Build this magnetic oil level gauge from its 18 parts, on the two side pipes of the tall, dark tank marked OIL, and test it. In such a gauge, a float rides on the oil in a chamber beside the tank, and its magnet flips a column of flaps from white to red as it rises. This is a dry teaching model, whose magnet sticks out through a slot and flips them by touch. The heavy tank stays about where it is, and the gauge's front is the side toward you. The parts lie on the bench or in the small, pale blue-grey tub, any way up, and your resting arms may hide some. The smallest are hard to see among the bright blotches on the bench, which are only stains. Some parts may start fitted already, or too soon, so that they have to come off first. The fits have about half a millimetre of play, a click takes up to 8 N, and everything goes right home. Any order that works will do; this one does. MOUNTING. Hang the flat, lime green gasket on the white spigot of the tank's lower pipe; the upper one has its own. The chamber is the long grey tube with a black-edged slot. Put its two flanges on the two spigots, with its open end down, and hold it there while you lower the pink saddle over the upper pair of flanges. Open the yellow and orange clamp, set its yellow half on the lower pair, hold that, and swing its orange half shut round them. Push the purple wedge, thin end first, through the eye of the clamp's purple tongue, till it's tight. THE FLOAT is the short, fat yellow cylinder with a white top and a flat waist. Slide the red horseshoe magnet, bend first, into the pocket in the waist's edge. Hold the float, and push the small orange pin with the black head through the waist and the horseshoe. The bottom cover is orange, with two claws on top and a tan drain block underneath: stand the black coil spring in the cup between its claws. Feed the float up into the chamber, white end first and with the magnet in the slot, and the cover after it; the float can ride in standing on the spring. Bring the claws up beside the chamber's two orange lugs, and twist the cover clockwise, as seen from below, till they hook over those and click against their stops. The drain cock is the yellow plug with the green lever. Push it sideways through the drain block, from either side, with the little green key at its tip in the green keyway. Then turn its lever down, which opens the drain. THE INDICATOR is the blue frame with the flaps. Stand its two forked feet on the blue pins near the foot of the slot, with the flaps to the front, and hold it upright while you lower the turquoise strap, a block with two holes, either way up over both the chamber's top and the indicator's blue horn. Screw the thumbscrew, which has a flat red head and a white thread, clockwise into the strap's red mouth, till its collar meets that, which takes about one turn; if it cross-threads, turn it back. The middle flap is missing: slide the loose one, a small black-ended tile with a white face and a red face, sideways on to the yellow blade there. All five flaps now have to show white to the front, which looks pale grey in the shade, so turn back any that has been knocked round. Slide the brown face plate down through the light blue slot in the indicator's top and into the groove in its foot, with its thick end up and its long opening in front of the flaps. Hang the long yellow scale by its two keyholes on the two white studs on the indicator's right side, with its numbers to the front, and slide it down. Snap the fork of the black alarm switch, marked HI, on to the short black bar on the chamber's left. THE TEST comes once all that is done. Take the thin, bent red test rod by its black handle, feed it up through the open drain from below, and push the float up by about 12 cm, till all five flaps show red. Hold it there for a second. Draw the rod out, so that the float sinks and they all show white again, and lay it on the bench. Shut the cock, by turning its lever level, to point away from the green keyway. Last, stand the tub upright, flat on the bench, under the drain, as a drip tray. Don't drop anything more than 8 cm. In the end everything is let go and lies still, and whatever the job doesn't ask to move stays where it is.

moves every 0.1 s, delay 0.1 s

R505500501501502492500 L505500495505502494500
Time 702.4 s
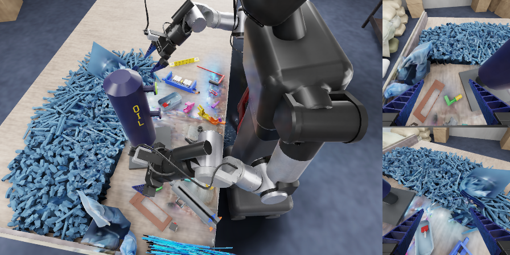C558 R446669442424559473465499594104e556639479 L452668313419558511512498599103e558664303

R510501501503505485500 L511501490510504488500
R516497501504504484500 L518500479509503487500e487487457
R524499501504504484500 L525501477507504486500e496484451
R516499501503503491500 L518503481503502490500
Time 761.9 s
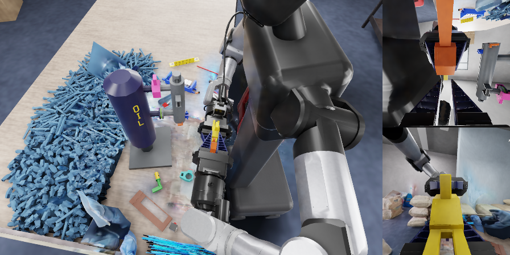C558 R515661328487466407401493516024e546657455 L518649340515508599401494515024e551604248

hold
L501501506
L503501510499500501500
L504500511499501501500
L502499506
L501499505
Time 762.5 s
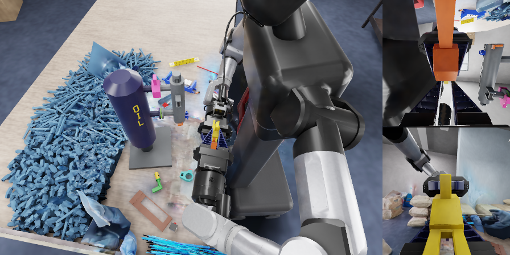C558 R515661328487466407401493516024e546657455 L519649343515509598401494516024e550605248

L501500506
L502500506
L502501506
L502501506
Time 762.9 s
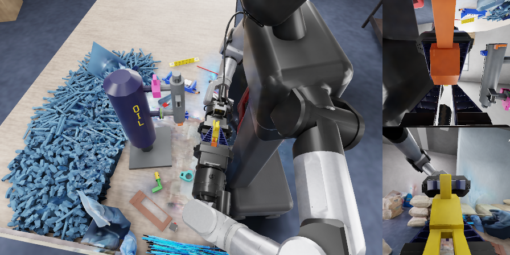C558 R515661328487466407401493516024e546657455 L519650345515509598401494515024e550605248

L501500505e496497501
L501500503500500500476e496496500
L500500501500500501476
L500499500500500501489
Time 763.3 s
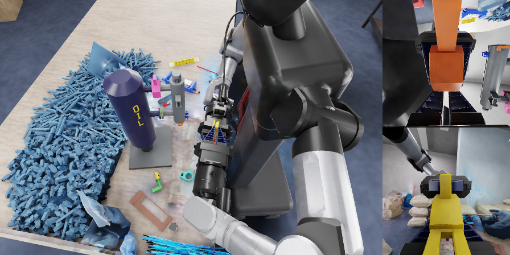C558 R515661328487466407401493516024e546657455 L519650347515509598401495515010e549605248

L500499500500500501490
L500499500500500501490
L500500500500500501490
hold
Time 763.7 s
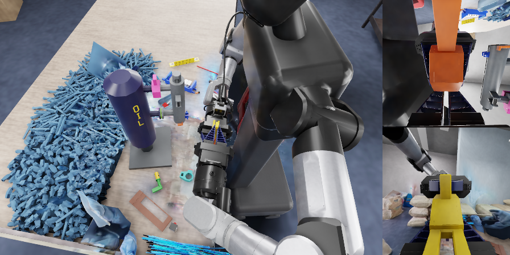C558 R515661328487466407401493516024e546657455 L520650347515510598401494515010e549604248

hold
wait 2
R500500500501500500508
hold
hold
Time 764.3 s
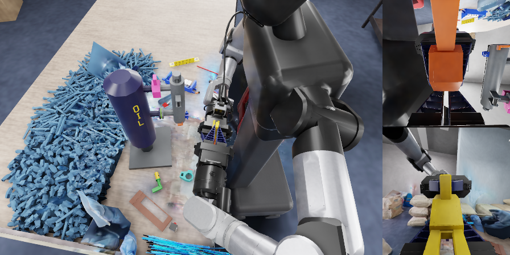C558 R515661328487467407401493516024e546657455 L520650347515510598401494515010e549604248

hold
hold
R500503502
R501506504
R501508506
